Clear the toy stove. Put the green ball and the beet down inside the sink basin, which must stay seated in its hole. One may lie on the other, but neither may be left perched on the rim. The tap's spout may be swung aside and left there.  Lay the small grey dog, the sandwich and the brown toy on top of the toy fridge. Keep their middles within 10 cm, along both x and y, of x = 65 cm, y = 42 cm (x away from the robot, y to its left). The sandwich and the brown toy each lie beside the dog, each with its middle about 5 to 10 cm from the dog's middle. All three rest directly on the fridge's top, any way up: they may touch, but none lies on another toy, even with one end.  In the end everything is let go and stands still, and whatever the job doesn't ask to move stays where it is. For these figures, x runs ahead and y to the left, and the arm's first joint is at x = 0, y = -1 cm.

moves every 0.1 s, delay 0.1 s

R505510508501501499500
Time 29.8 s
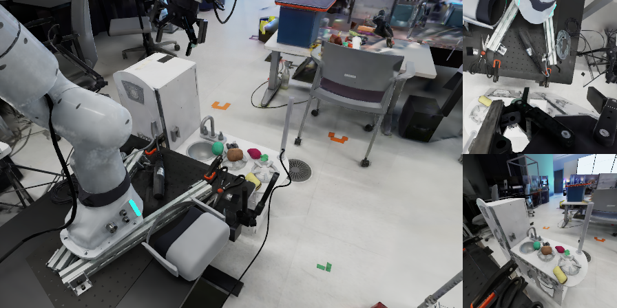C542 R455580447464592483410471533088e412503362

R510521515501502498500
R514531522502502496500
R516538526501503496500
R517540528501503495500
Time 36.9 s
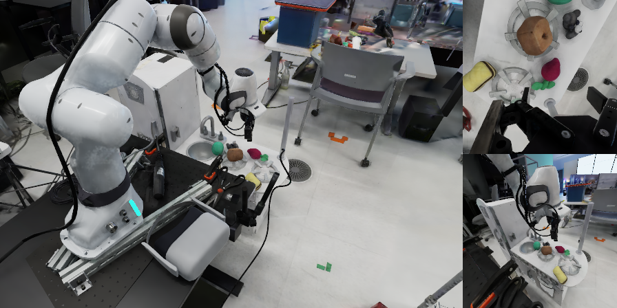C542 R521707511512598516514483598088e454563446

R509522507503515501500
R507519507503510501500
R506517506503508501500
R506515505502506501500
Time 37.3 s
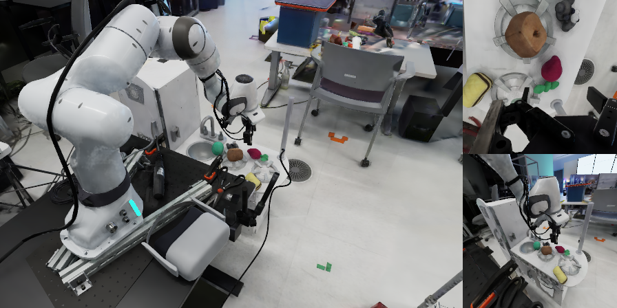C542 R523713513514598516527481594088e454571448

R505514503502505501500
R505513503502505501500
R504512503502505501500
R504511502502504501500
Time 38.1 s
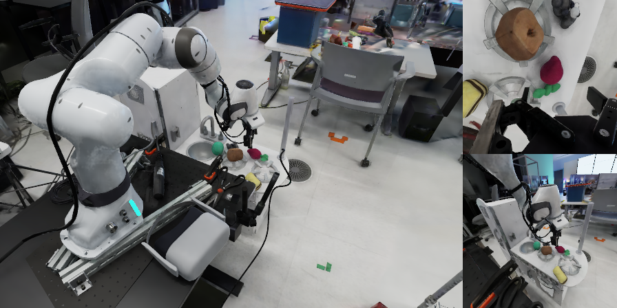C542 R524719514515598516532480593088e454577449

R501502500
R500502500
R500502499
R500502499
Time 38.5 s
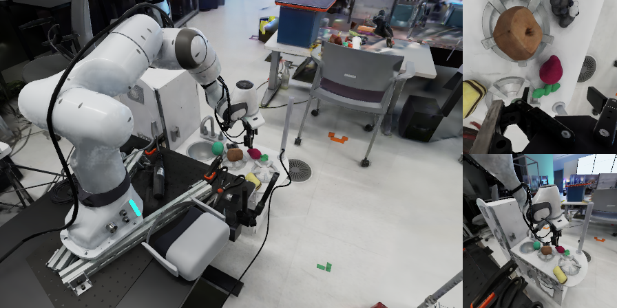C542 R525719514515597517533479592088e454578449

hold
hold
hold
hold
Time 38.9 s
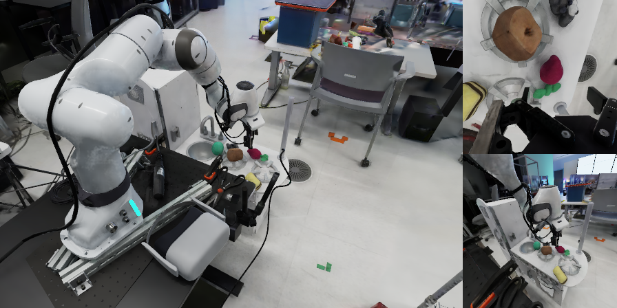C542 R525720514515597517534479591088e454579449

hold
R500512503501502502500
R501525506501506502500
R504539509501507502500
R507548511501508501500
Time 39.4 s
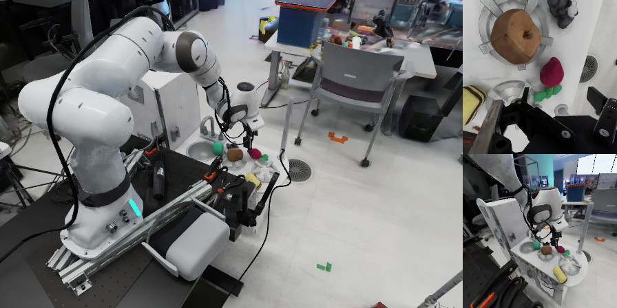C542 R524723515514598517537479590088e454582449

R509551512501506501500
R510550513501504500500
R510542512
R510534511
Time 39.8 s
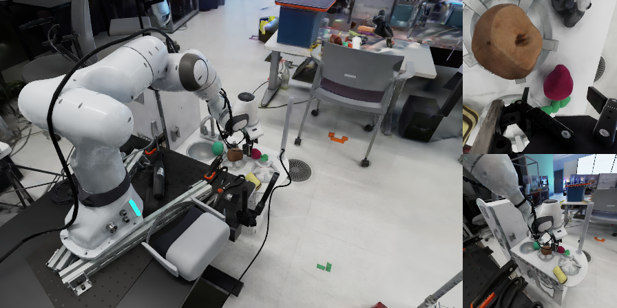C542 R525736517513598516542480589088e454597447

R509521509
R508512506
R507507501
R507504498
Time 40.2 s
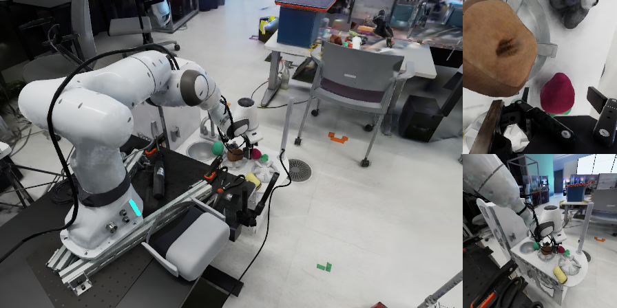C542 R526742520514598517542478588088e454607445

R507502498500501500460
R507501497500501500460
R506500498500501500460
R503500499500501500460
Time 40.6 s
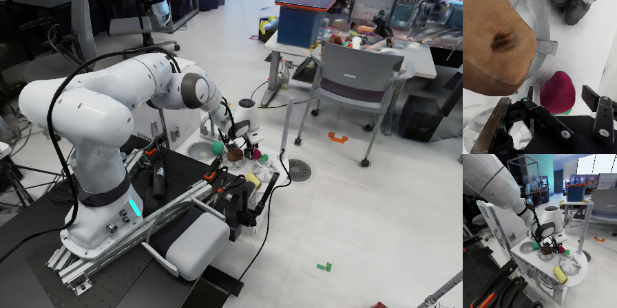C542 R527743519514597517542478588070e454609444

R500500500500500501460
R497500501500500501460
R497501501501500501460
R497501501501500500460
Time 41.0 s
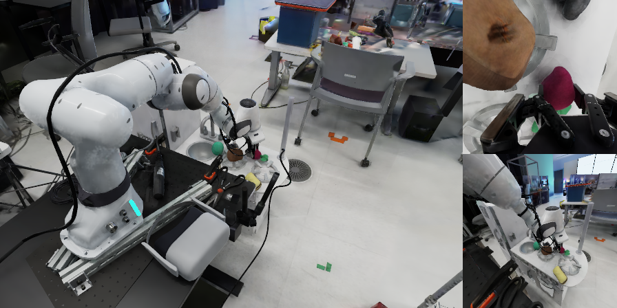C542 R528743519514598517542479588047e455609443

R499500500500500500460
R500500500
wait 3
R499485499
R498470497
R496448495
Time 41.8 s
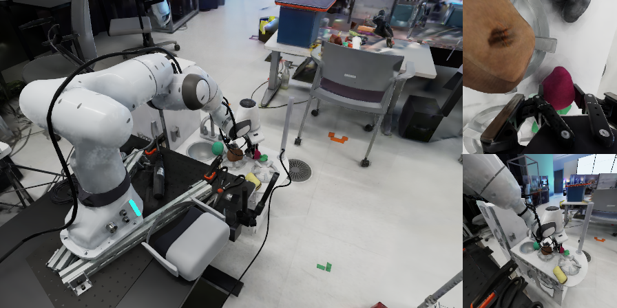C542 R528742519514598517543478588047e455607444

R492431492
R489441490e499421515
R486458488e498438510
R486477485
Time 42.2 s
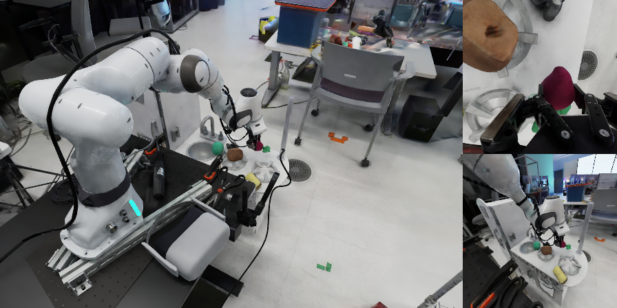C542 R530729521515597518543477587047e455595447

R488490485
R492495486
R494496490
R495496491
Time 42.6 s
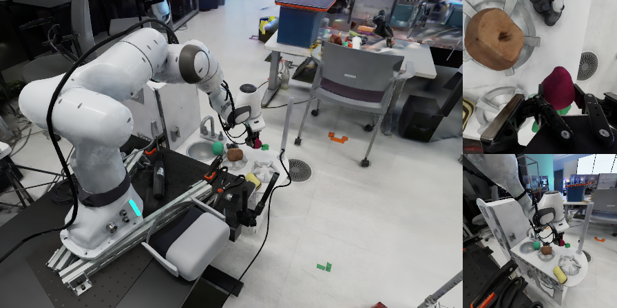C542 R528725520514597518543478587047e455588448

R495497492
R496499493
R498501495
R500502497
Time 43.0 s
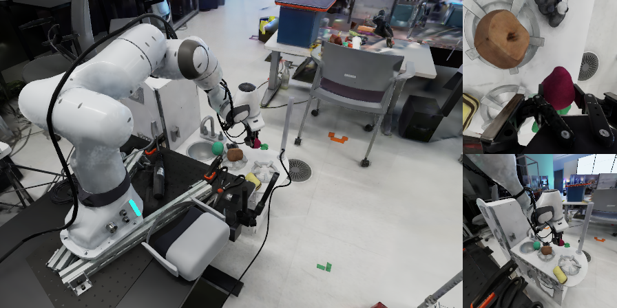C542 R526724518514598517542479588047e455585448

R501502499
R501502501
R501501502
R501501502
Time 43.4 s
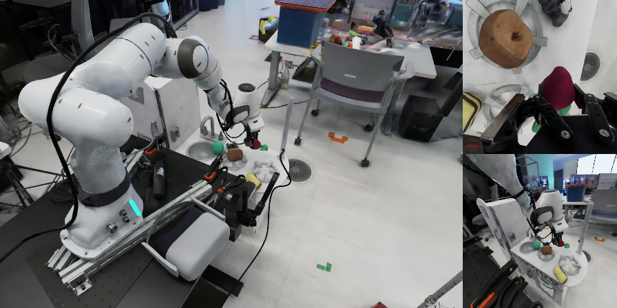C542 R526724517514598516542479588047e455585448

R501501502
R501501502
R501501502
R501501502
R501501502
R501501502
R501501502
R501502502
R501502501
R501502501
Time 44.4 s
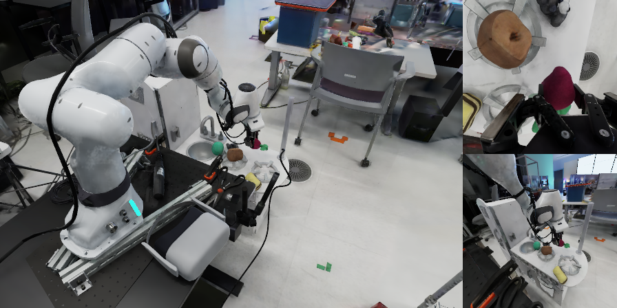C542 R526724517514598517543479588047e455585448

R501503500
R501502500
R501502500
hold
hold
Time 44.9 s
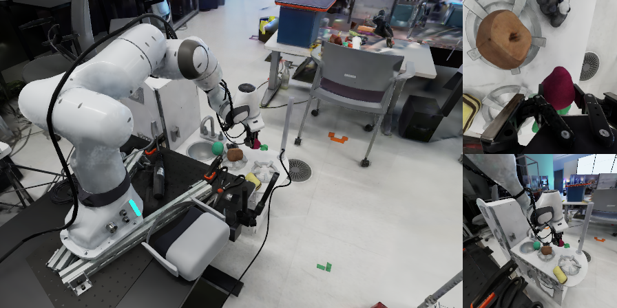C542 R526725518514598517542479588047e455585448

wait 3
R500484499
R500468499
R495447497500495500490
R489430493500491501490
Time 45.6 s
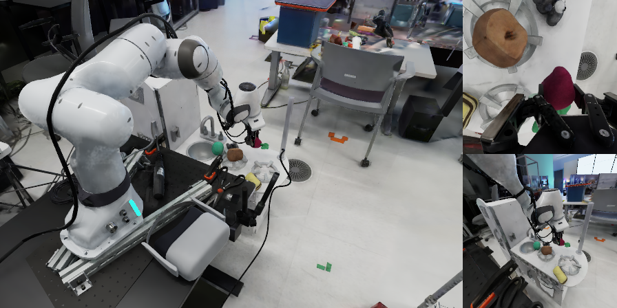C542 R527722519515597518542477588047e455583448

R474433484499486502490
R458443477499484503490
R445462471499482503490
R439476467499481502490
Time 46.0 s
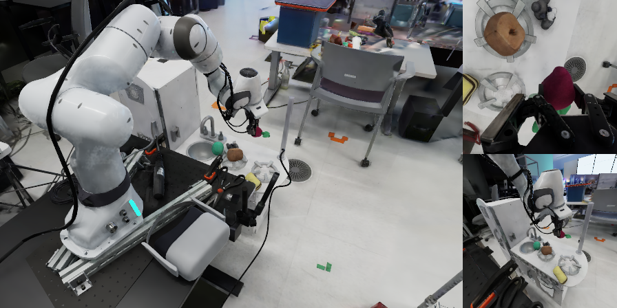C542 R525706519513597521530476592047e455569447

R438486466498481501490
R439490467498481501490
R440491470499481501490
R441491473499480501490
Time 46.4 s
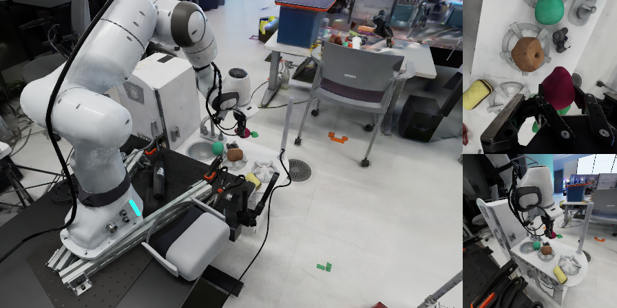C542 R510704513508597523512477596047e455558444

R443493476499480501490
R444494478500480500490
R445497482500480500490
R445501484500479500490
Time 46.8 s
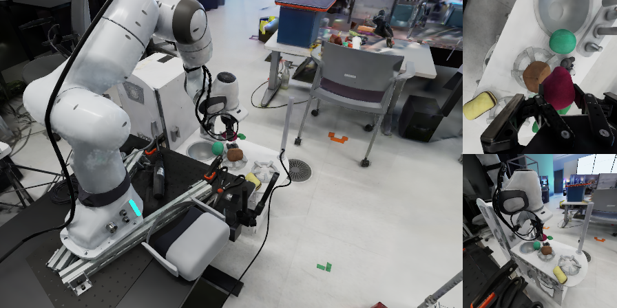C542 R494706510502597524495476597047e456554442

R447505488500479499490
R449508492500479499490
R451513496500480499490
R453518500500480499490
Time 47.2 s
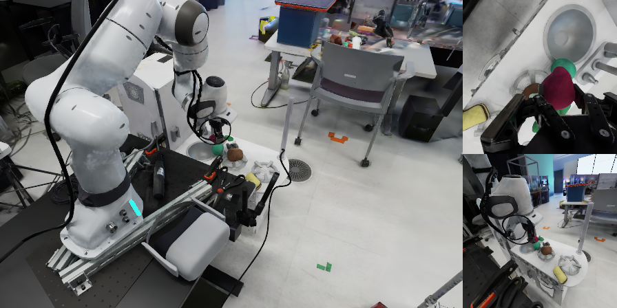C542 R480709508497597524476476594047e457554441

R456523504500480499490
R459527508501480499490
R462530514501480499490
R465533519501480499490
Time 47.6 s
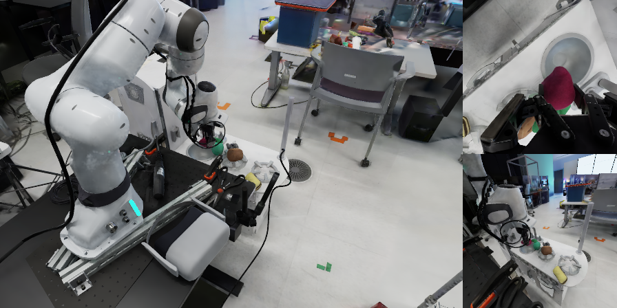C542 R467716509492597523458476588047e456559443

R470537522502480499490
R472540523501479499490
R477543523501479500490
R480545523500479500490
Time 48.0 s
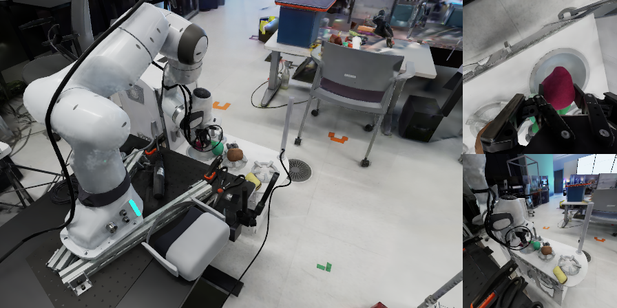C542 R459726515488597522442475578046e455569447

R486547523500480500490
R489547522500482500490
R492536517500487500490
R494532515500491499490
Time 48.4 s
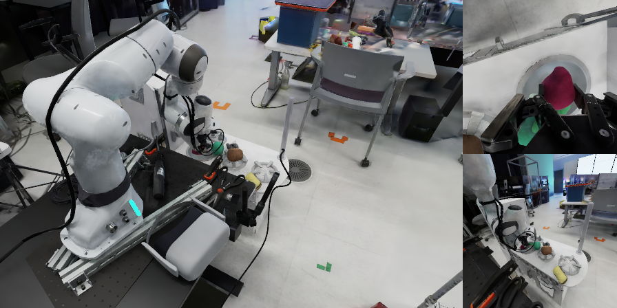C542 R456738520484597521430474566046e454582449

R494528514500493499490
R493526514500495499490
R494523512499495499490
R494520510499496499490
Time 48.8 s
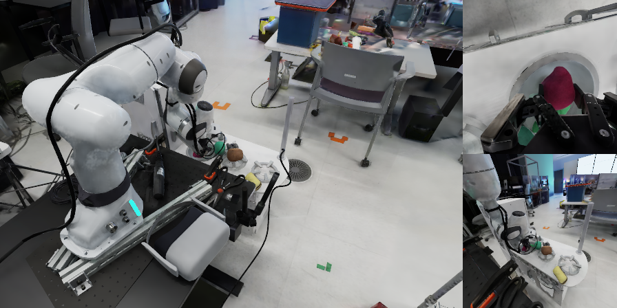C542 R456746524483596521427473563046e453591449

R495517509499496499490
R495514507499497499490
R495513506498497499490
R495512505498497499490
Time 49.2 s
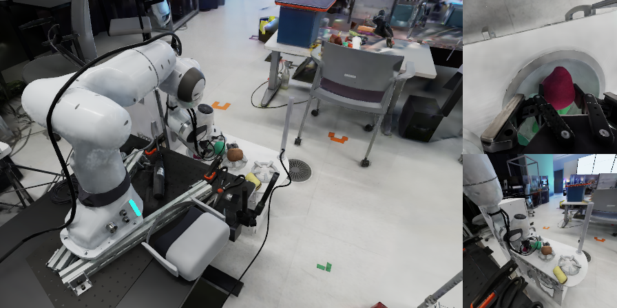C542 R456750526483596522427473563046e452597449

R495512505498497499490
R495510504498497499490
R495508502498497498490
R495506501498497498490
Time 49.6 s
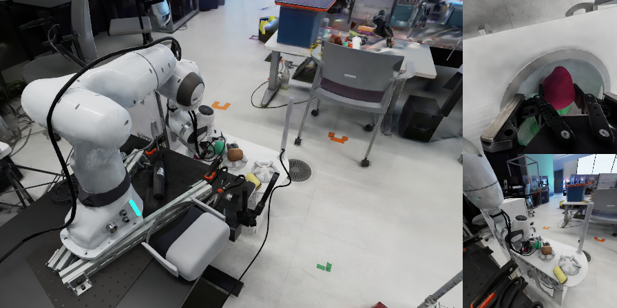C542 R456753527482596521427473563046e451600448

R495505502498497498490
R495505502499497498490
R495504502499497498490
R495504502499497498490
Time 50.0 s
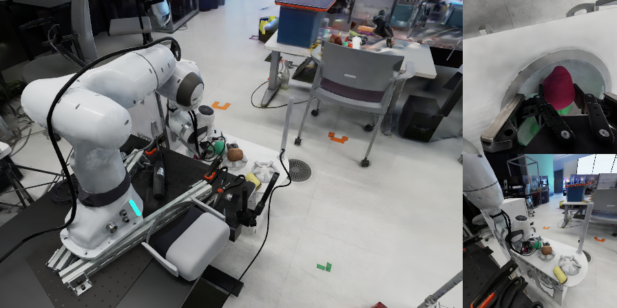C542 R456753527482596521427473562046e451601448

R495504502499498498490
R495504502499498498490
R495504502499498498514
R495504502499498498514
R495504502499498498514
R495504501499498499509
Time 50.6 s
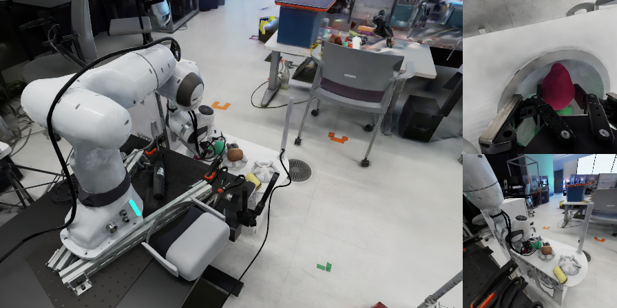C542 R455753528482596521426473562056e450601449

R496503499
R497502499
hold
hold
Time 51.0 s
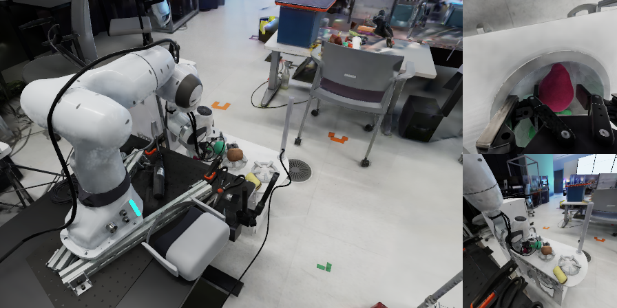C542 R454755528483596520425474561060e449602449

R500498499
R500498499
R500498499
R503483497499500500500
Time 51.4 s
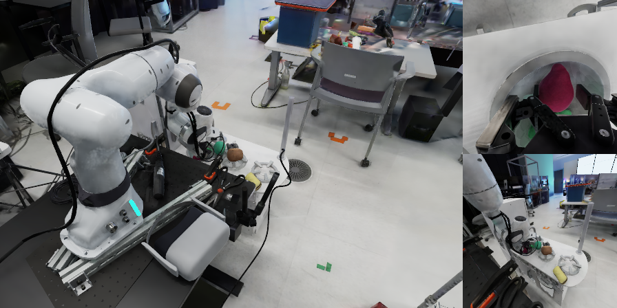C542 R454754528483597520425474561060e449601449

R505467494499501499500
R509444490495506498500
R510426485492511496500
R511414478490515495519
R505431477491512496518
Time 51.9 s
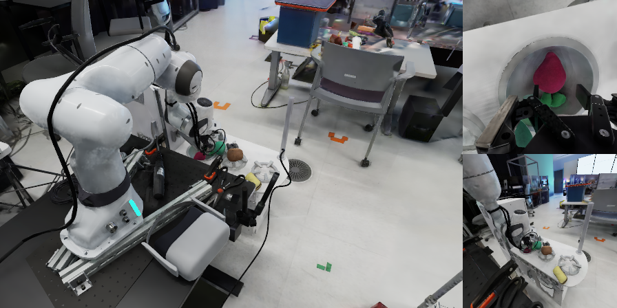C542 R458743529487597518429478567062e448591451

R504430471490513497516
R509435466490514497516
R516435463489515496509
R525447471490514496507
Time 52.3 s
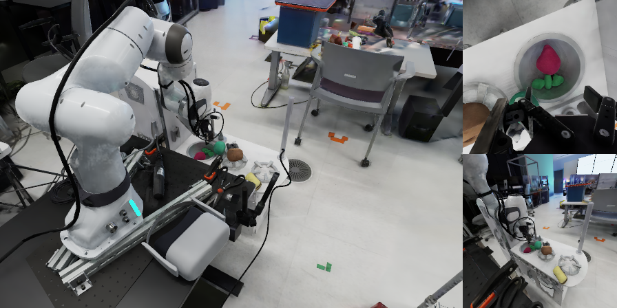C542 R462724526494599511437487577084e443571453

R530461480491513497500
R521477486494509499500
R518495492495507500500
R515506498496506500500
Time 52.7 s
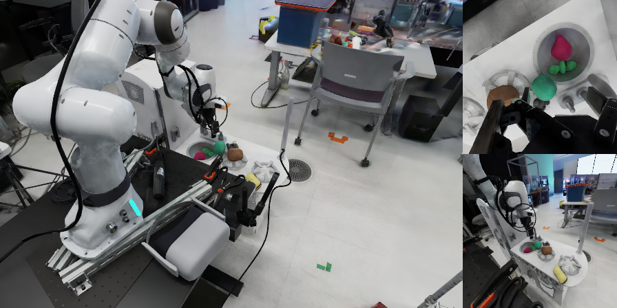C542 R472712523499600504447497584088e439561452

R515511503497506500500
R513513507498505500500
R511515507499503500500
R508515507
